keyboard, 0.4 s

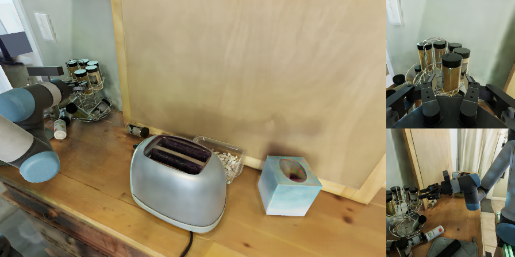R -420 320 721, 3 20 98, 100 -6 -2, 51. Camera 526, 3 57 82, 100 -5 0

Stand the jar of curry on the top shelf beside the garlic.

> a1 r2 s12 k7 e2 x1
